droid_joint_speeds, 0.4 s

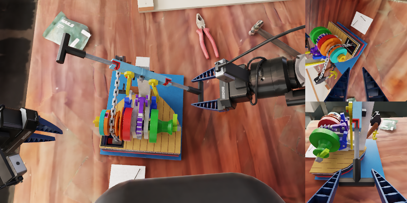R joints -36 -72 32 -96 56 -59 16, 397 -147 154, 13 81 -58, 99 -12 5, 66. L joints -51 105 -52 -118 -44 -57 55, 296 221 192, 1 -59 -81, -35 75 -56, 27. Camera 134 -7 775, 37 -3 -93, -7 -100 0

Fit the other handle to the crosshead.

[-0.01, -0.01, 0.01, -0.01, 0.01, -0.01, 0.03, 0.23, 0.00, 0.00, 0.00, 0.00, 0.00, 0.00, 0.00, 0.74]
